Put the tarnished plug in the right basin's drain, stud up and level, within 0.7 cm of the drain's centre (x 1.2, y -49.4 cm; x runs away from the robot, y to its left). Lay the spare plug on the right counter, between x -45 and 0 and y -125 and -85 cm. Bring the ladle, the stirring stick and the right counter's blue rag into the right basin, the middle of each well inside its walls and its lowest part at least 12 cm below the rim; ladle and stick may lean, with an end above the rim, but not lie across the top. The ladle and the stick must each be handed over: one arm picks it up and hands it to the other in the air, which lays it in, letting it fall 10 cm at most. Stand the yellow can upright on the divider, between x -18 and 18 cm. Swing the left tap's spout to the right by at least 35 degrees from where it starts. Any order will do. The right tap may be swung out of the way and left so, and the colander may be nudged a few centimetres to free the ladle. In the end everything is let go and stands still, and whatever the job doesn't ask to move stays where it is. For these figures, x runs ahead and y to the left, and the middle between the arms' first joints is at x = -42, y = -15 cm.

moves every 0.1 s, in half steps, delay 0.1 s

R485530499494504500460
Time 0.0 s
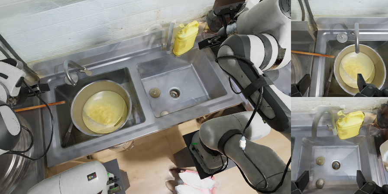C567 R569646373485588546596501530089e598604225 L398646317484587546595500533089e461604178

R471560498490508499460
R448606499482516498460
R427638502477522498460
R414658504473524499473
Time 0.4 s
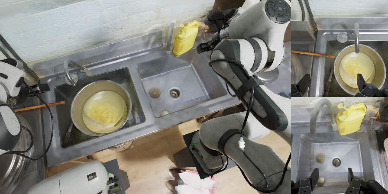C567 R566655372488590541597501526054e597601228 L398646317484587546595500533089e461604178

R409666504470526500483
R409666506468526500492
R407664506468526500500
R407666506466526501500
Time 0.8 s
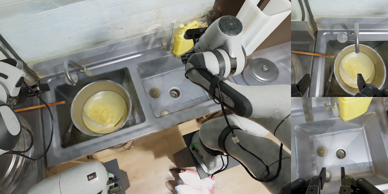C567 R555679372495595530599501514032e591590241 L398646317484587546595500533089e461604178

R405668505466526501500
R406668509468526501500
R404668513470526502500
R409670519471524503500
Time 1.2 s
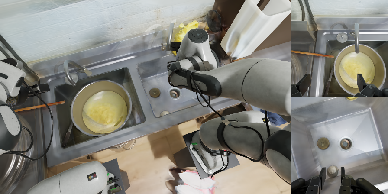C567 R543704371499599516600501502032e582579267 L398646317484587546595500533089e461604178

R416674523474522502500
R430678531478518501500
R435684534481516500500
R444688538487512502500
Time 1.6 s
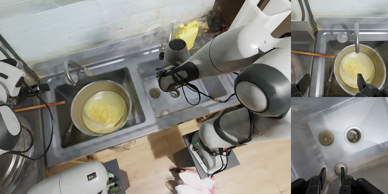C567 R532729372501600505600500494032e573579300 L398646317484587546595500533089e461604178

R451690542490508503500
R458688547495506502500
R460684548
R459672558
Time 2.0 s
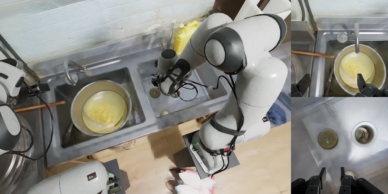C567 R527755376499600500600501490032e566593331 L398646317484587546595500533089e461604178

R458660566
R461634569
R467612571
R477572553
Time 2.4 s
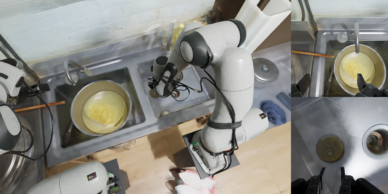C567 R522778383500600499599500490032e556611346 L398646317484587546595500533089e461604178

R486538535
R493512521
R496498511
R497494508
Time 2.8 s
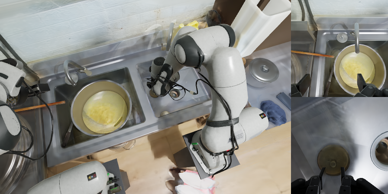C567 R520786388499600499599501489032e553620351 L398646317484587546595500533089e461604178

R498494506
R499494504
R499494502
R500496500
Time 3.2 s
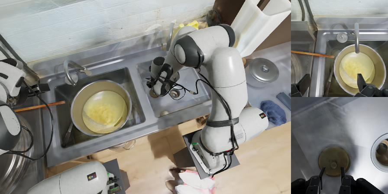C567 R520786389500600500599500490032e553620351 L398646317484587546595500533089e461604178

R500496500
R502496501
R502496501
R502496501
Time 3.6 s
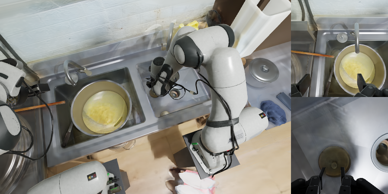C567 R520785389500600500599500489032e553620351 L398646317484587546595500533089e461604178

R501496498
R501496498
R501498496
R501498496
R502500494
R502500494
R502500494
R502500494
R501498496
hold
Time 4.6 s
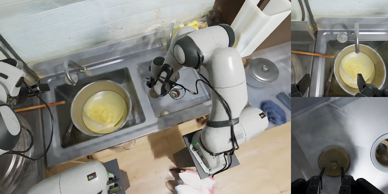C567 R520785389500600501599500489032e553619351 L398646317484587546595500533089e461604178

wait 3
R499520502
R499542504
R500562506
R499580510
R495572515
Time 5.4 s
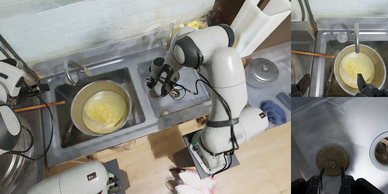C567 R521787388500600500599500489032e552620351 L398646317484587546595500533089e461604178

R490558518
R489542519
R489530519
R490524518
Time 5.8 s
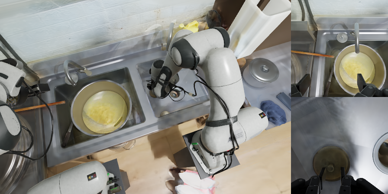C567 R521792388500600499599500489032e551625353 L398646317484587546595500533089e461604178

R492522516
R493522513
R495520507
R497514503
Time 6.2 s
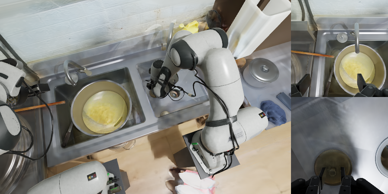C567 R520794389500600500599500489032e550627353 L398646317484587546595500533089e461604178

R499506502
hold
R500492500
R501492498
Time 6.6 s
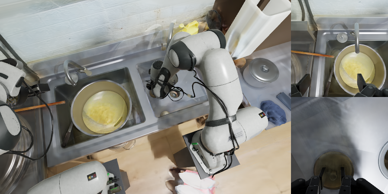C567 R519796390500600501599500489032e550629354 L398646317484587546595500533089e461604178

R501492498
R501492496
R501492496
R501492496
R501492496
R501492496
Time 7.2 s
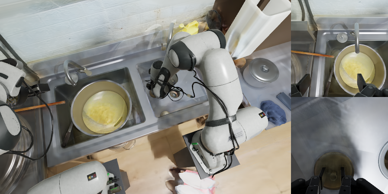C567 R519796390500600501599500489032e550629354 L398646317484587546595500533089e461604178

R503494497
R504496495
R505496493
R504498495
